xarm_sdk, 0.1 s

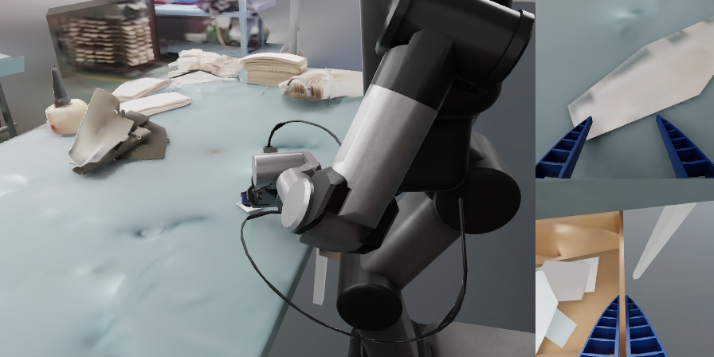R -27 -387 -87, 60 -26 -76, -35 -93 5, 5. L 274 -131 15, 24 -64 -73, -94 -35 0, 83. Camera 113 769 603, 15 -86 -49, -99 -17 0
right.set_servo_cartesian([-27.3, -387.1, -86.7, 176.5, -40.5, -18.4])
right.set_gripper_position(44)
left.set_servo_cartesian([273.9, -131.3, 15.4, 179.9, -43.2, -69.4])
left.set_gripper_position(691)

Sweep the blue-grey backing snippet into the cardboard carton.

right.set_servo_cartesian([-27.2, -387.3, -86.6, 176.5, -40.6, -18.5])
right.set_gripper_position(0)
left.set_servo_cartesian([267.0, -160.2, 33.8, 179.1, -46.5, -70.6])
left.set_gripper_position(515)
